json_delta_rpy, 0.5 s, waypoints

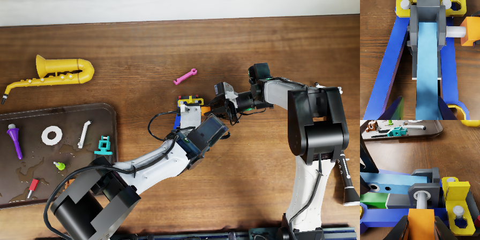R 380 -64 50, -4 95 -32, 100 2 -5, 22. L 308 -4 57, 56 -1 -83, 2 -100 3, 28. Camera 27 35 890, 36 -1 -93, -4 -100 0

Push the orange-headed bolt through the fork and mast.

{"right": {"position": {"x": 0.3, "y": 17.3, "z": 1.5}, "rotation": {"roll": -2.1, "pitch": -0.8, "yaw": 0.6}, "grip": 0.10}, "left": {"position": {"x": -0.7, "y": -2.3, "z": 0.4}, "rotation": {"roll": -0.8, "pitch": 0.0, "yaw": -0.5}, "grip": 0.30}}
